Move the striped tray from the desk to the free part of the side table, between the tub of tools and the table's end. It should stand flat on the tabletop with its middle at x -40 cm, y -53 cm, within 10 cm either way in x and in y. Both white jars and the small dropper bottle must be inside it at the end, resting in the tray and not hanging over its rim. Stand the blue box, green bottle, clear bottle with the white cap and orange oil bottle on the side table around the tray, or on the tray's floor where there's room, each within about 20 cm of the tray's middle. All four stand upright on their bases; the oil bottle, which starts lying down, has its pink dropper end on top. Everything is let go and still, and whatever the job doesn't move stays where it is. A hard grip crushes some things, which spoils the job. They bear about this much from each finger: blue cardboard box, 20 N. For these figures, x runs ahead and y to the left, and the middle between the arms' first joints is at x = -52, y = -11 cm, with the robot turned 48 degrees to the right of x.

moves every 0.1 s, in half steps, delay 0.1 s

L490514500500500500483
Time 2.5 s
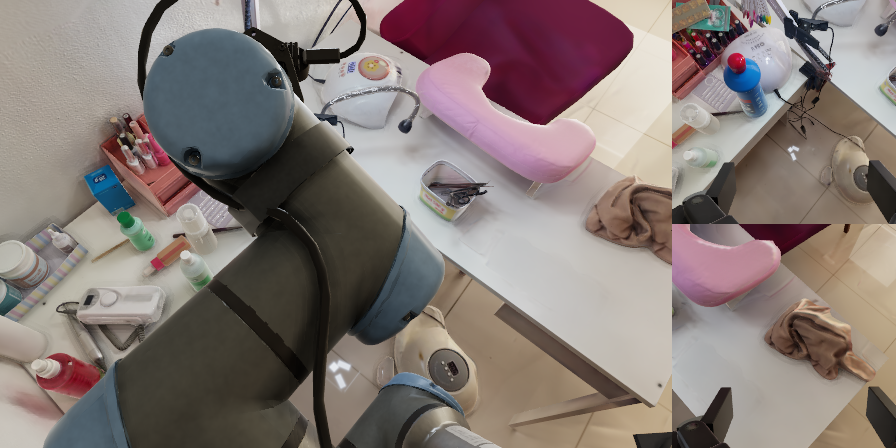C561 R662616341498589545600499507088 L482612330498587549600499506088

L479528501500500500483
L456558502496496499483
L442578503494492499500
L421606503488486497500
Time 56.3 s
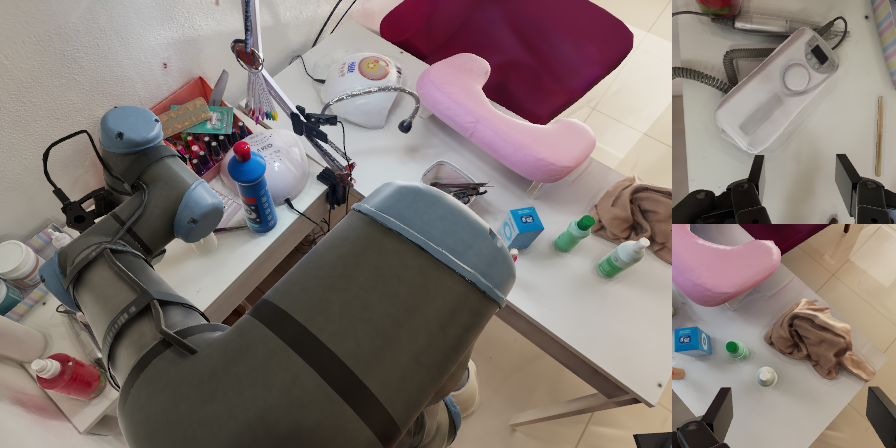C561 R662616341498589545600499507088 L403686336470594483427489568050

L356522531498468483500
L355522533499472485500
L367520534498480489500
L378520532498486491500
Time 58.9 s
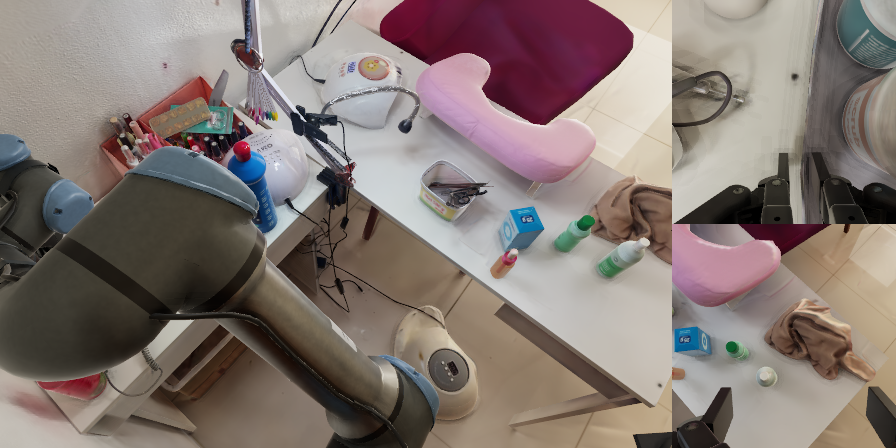C561 R662616341498589545600499507088 L358714339487596476412500547017

L500498500500500500483
L500498500500500500483
L500498500500500500495
L504490501501500504500
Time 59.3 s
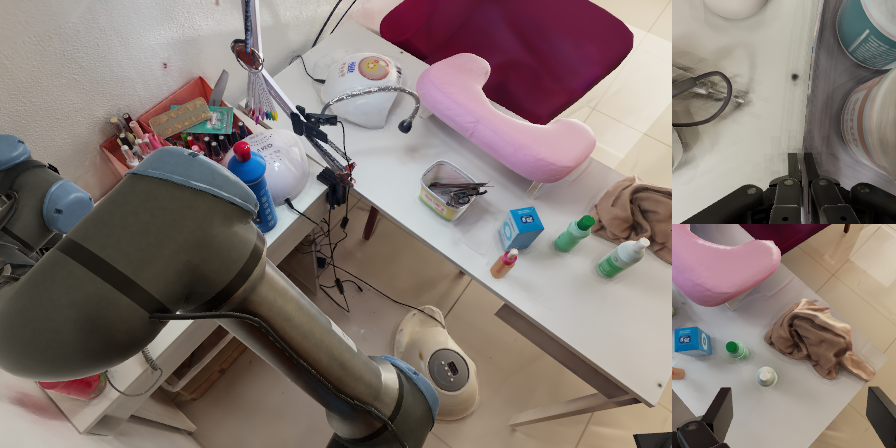C561 R662616341498589545600499507088 L358714339487596476412500547005

L508482502504500509500
L511472505507500516496
L513468505508500520500
L515456507506500518500
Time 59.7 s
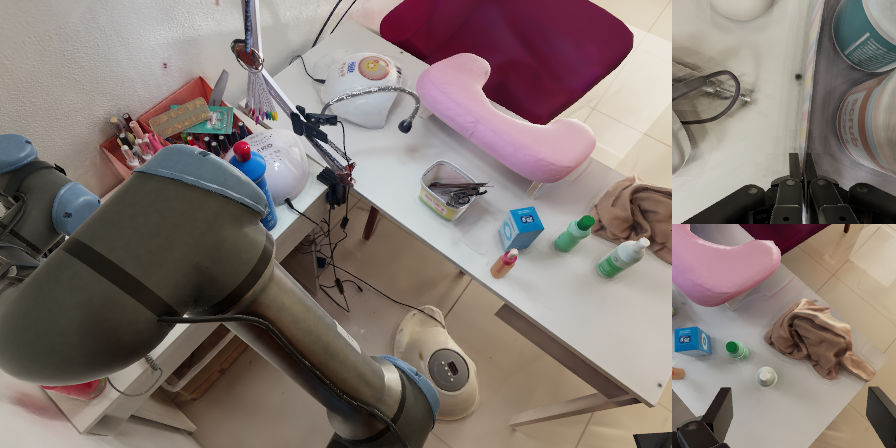C561 R662616341498589545600499507088 L359711339481596478412493547003

L519450506504500511500
L517452508
L515460505
L507478504
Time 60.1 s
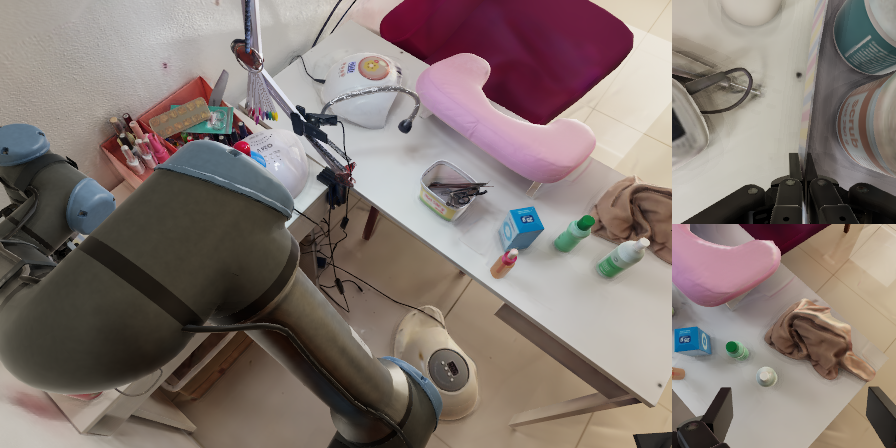C561 R662616341498589545600499507088 L362704340475595480412487546003

L503488503
L500494502
L500496502
L500496502
L500496502
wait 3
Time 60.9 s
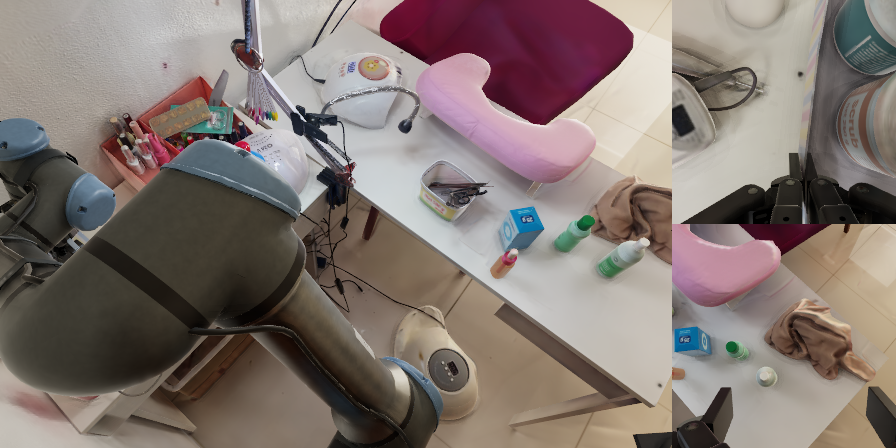C561 R662616341498589545600499507088 L363702340475595480412487546003

hold
L507490506
L516482512
L535466524
L546456531
L572438537
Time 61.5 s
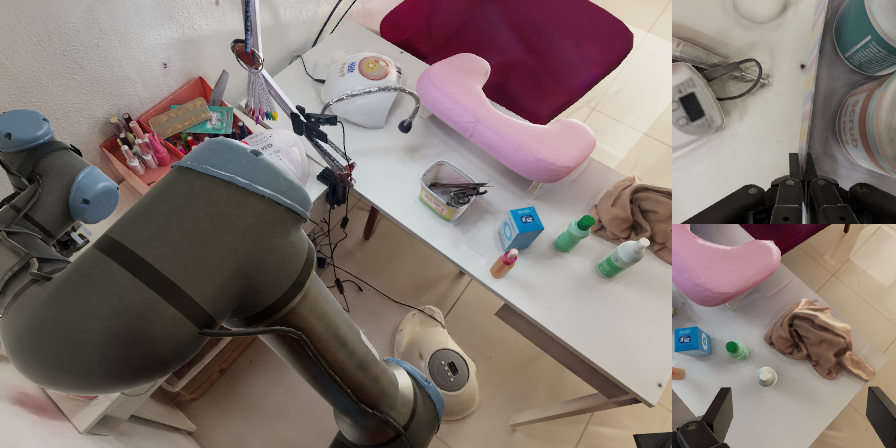C561 R662616341498589545600499507088 L367698343475595480412487546003

L586428538
L606424530
L612430521
L622438505
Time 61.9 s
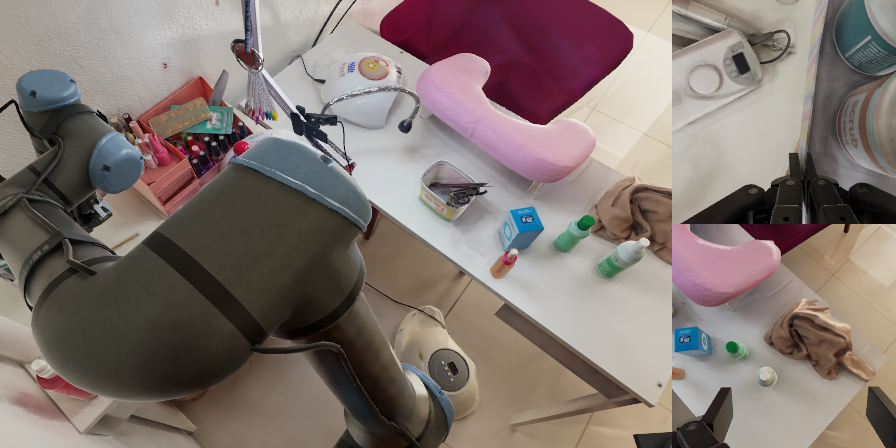C561 R662616341498589545600499507088 L382685349475595480412486546003

L626444498
L629456482
L631462474
L632472462
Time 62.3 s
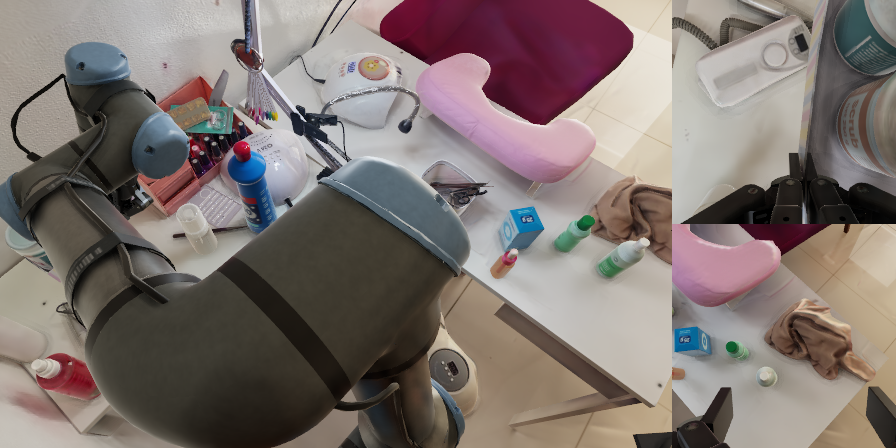C561 R662616341498589545600499507088 L408674348475595480412486546003

L630476460
L629486453
L630490451
L633496448
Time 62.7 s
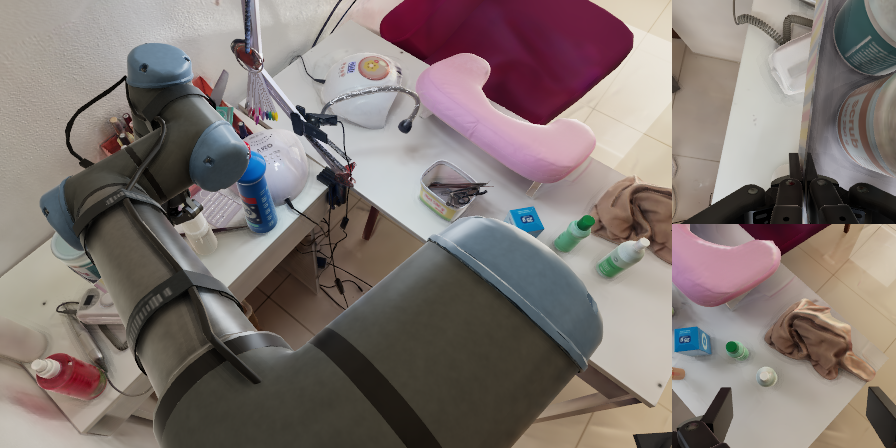C561 R662616341498589545600499507088 L428670341475595481412486546003

L630498450500502500497
L630504450500510500497
L630506450500518500497
L632508452498524500497
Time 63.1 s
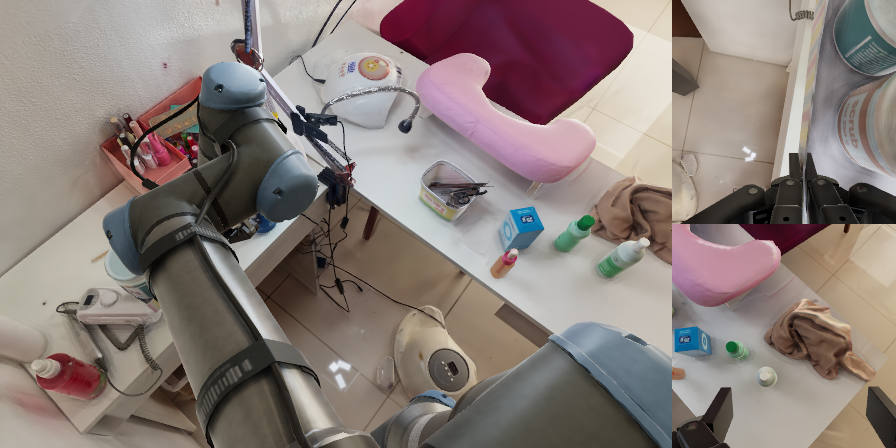C561 R662616341498589545600499507088 L452669333474595482414486549003

L631510454498526500497
L631512456498530500497
L631514456498532500497
L632514458498536500497
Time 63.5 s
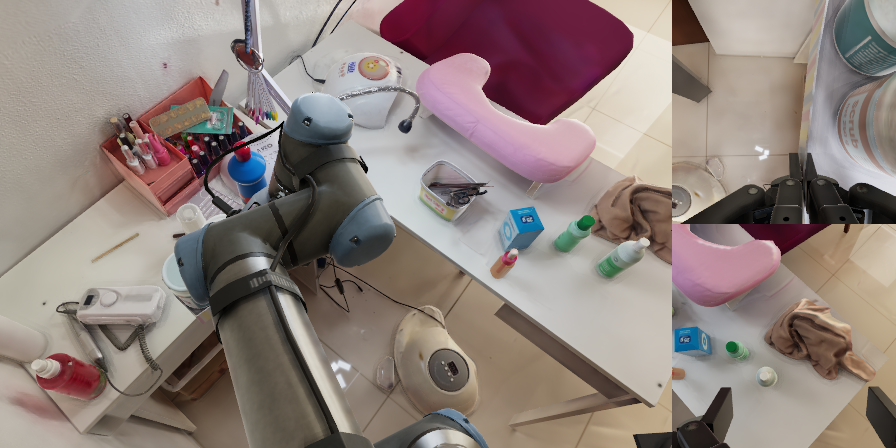C561 R662616341498589545600499507088 L475671325471595486424486563003

L632516460498536500497
L634518463500538498497
L634518463500538500497
L633520465500540500497
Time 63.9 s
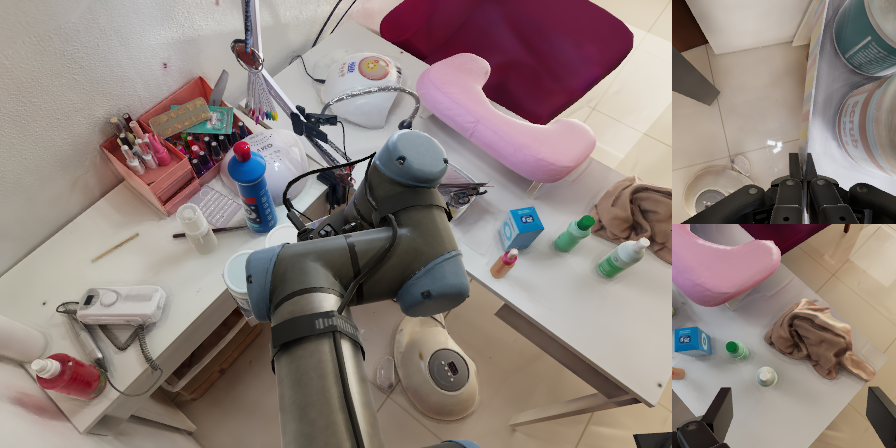C561 R662616341498589545600499507088 L499673318469595493440486579003

L633518466498542500497
L634520469498544500497
L634520471498544500497
L635524473500544500497
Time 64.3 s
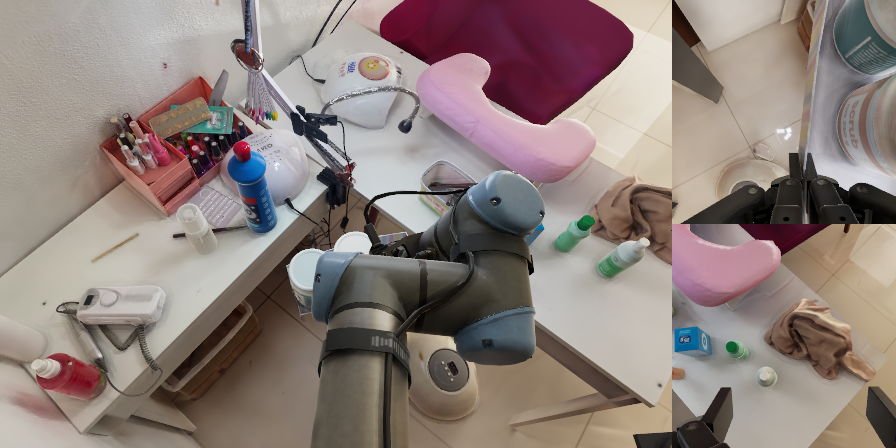C561 R662616341498589545600499507088 L523676312468595502463486592003

L633524475500544500497
L636522478500544500497
L636520480498544500497
L635520481498542500497
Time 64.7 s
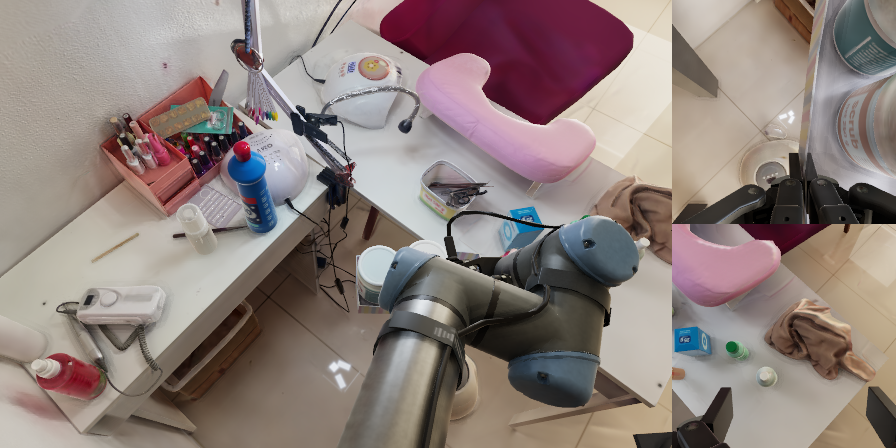C561 R662616341498589545600499507088 L548680308470595510490486598003

L637520484500542500497
L637522486500542500497
L638520490500542502497
L637520494500540502497
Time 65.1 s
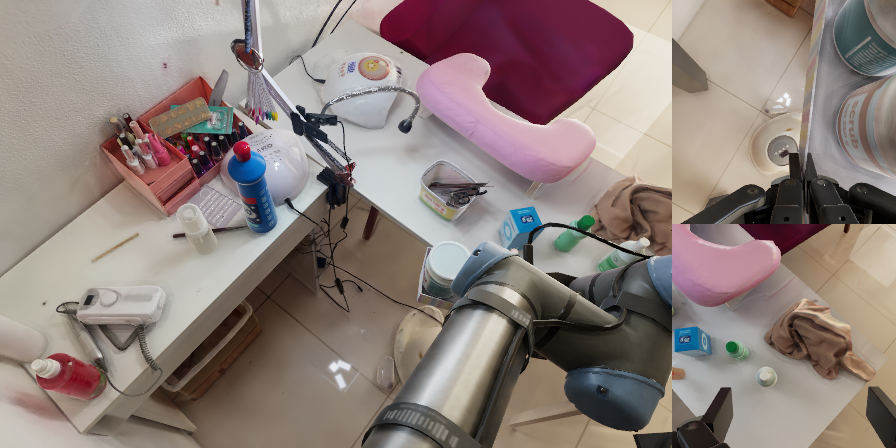C561 R662616341498589545600499507088 L572683305474595518516486598003

L638520498500538500497
L636520506500536500497
L637520512498534500497
L628528523500530502497
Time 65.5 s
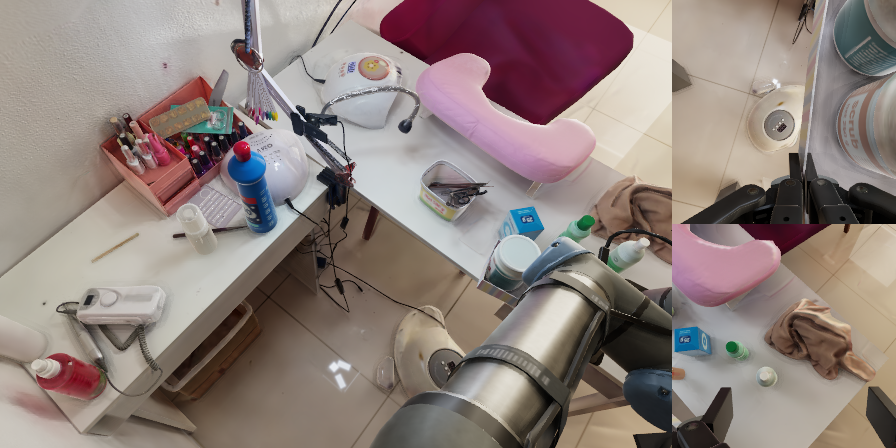C561 R662616341498589545600499507088 L597686305479595524539486591003

L619534529500526500497
L593550533500522500497
L573558533500518500497
L547584529498516502497
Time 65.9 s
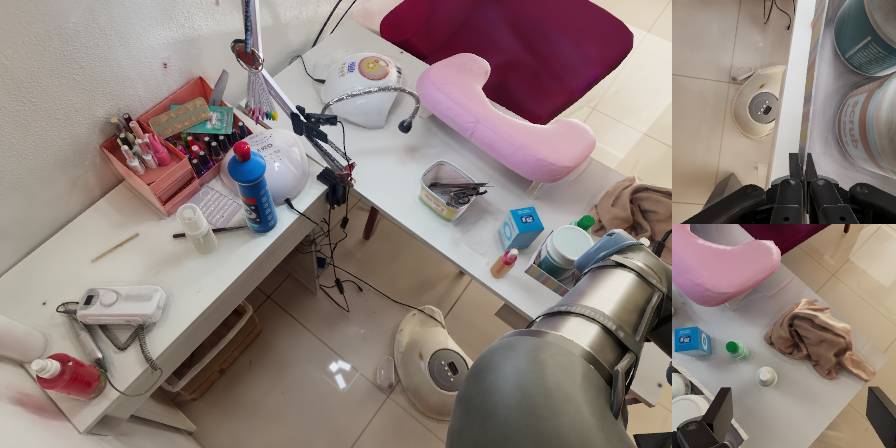C561 R662616341498589545600499507088 L617692310483595527553486584003

L537600525500514502497
L521612517498508502497
L510612510
L501592504
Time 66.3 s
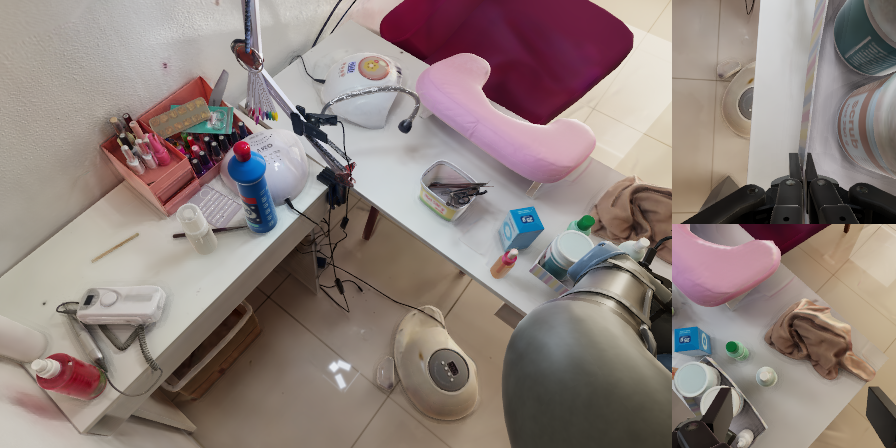C561 R662616341498589545600499507088 L624709315484595528559486580003

L500574502
L498548500
L496540499
L496522499
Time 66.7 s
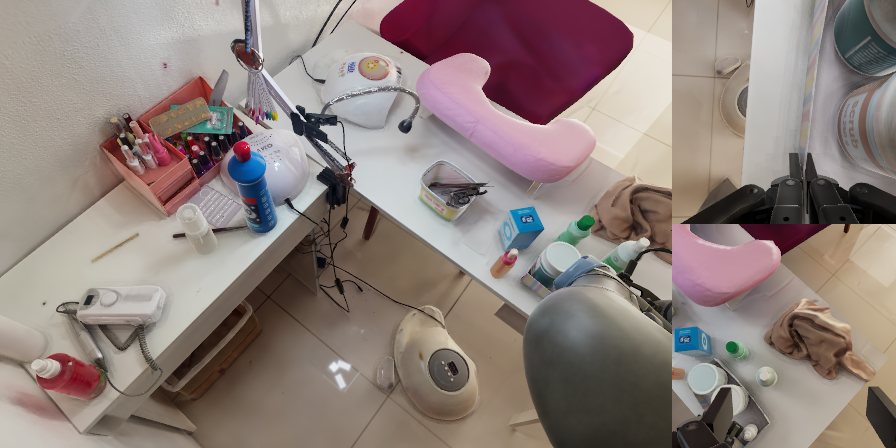C561 R662616341498589545600499507088 L624720315484595528559486580003

L497514497
L498506498
L498506498
L496506499
L496506499
L498504500
hold
